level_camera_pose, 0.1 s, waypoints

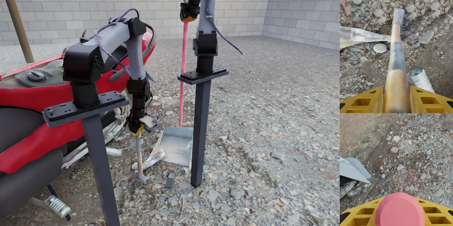R 89 74 1237, -24 67 71, 95 1 31, 23. L -156 548 833, -9 100 -3, -53 -7 -84, 22. Camera 853, 0 47 88, 100 0 0
R522518559476567571595501531023 L461637458491600497447493416022

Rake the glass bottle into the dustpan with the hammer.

R522518559476567571595501531000 L456637457487599499448493415000
